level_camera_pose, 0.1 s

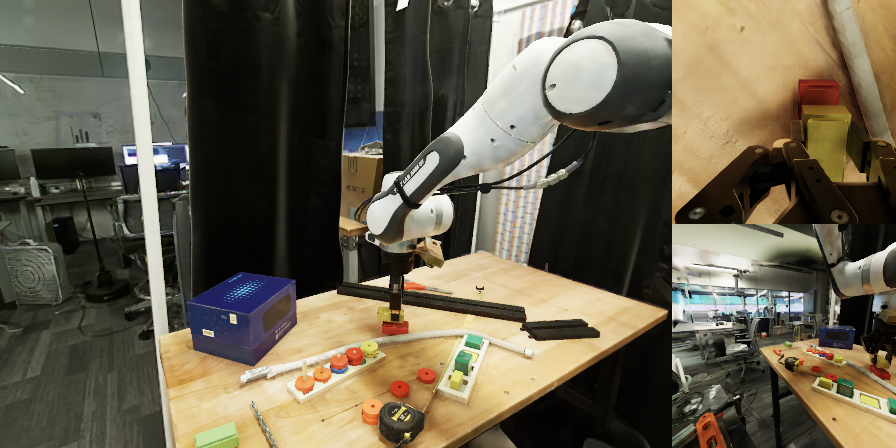R 137 432 797, 0 100 1, -21 1 -98, 32. Camera 482, -1 25 97, 100 2 0
R534608449500600501479501402032

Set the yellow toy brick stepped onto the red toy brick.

R534610449500600501485501401000
